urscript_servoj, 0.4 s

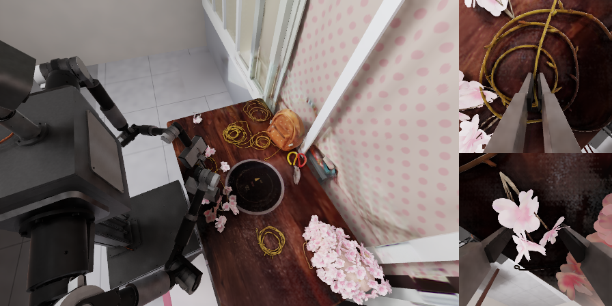R joints 122 -93 -125 -92 20 120 -3, 328 -98 18, -2 0 -100, 71 -71 -2, 54. L joints -92 -95 145 -114 2 99 -2, 383 81 21, 21 -28 -94, -79 -61 0, 4. Camera 315 -433 971, 21 48 -85, 92 -40 0
servoj([2.1298, -1.6176, -2.1874, -1.6112, 0.3406, 2.1019, -0.0470]) # right
rq_move(86) # right
servoj([-1.5976, -1.6565, 2.5297, -1.9913, 0.0431, 1.7226, -0.0304]) # left
rq_move(241) # left

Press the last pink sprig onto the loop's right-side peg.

servoj([2.1309, -1.6192, -2.1938, -1.6126, 0.3358, 2.0989, -0.0450]) # right
rq_move(33) # right
rq_move(255) # left
